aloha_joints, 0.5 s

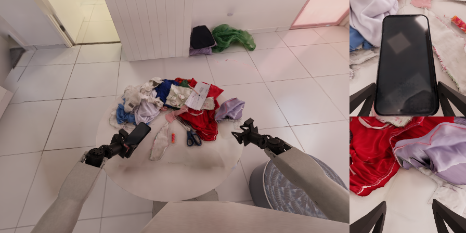R joints 16 -47 17 101 -31 -18 12, 471 -283 91, 65 43 -62, 55 -84 0, 61. L joints -29 37 1 -107 11 25 30, 407 317 97, 56 -43 -71, -61 -79 -1, 83. Torso joints -275. Base. Head 0 62. Camera 162 60 845, 47 2 -88, 0 -100 -2
[-0.502, 0.653, 0.023, -1.865, 0.199, 0.441, 0.530, 0.92, 0.287, -0.822, 0.295, 1.764, -0.537, -0.312, 0.214, 0.68, -0.275, 0.000, 0.000, 0.000, 0.000, 1.081]

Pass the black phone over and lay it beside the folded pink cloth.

[-0.583, 0.511, 0.144, -1.876, 0.251, 0.503, 0.365, 0.80, 0.220, -0.733, 0.296, 1.620, -0.537, -0.276, 0.178, 0.69, -0.275, 0.000, 0.000, -0.001, 0.000, 1.081]
